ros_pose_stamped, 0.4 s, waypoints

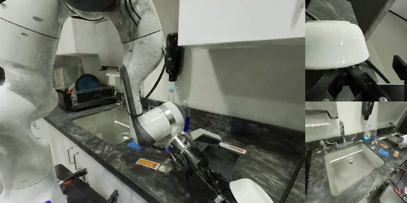R 251 -476 65, -40 -87 -28, -85 25 46, 58. Camera -88 -480 404, 78 56 -27, 58 -81 0
pose: {position: {x: 0.2512, y: -0.4761, z: 0.0649}, orientation: {x: 0.584, y: -0.545, z: 0.188, w: 0.571}}
gripper: {position: 0.0577}

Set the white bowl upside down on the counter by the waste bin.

pose: {position: {x: 0.2501, y: -0.4660, z: 0.0614}, orientation: {x: 0.591, y: -0.549, z: 0.188, w: 0.561}}
gripper: {position: 0.0879}
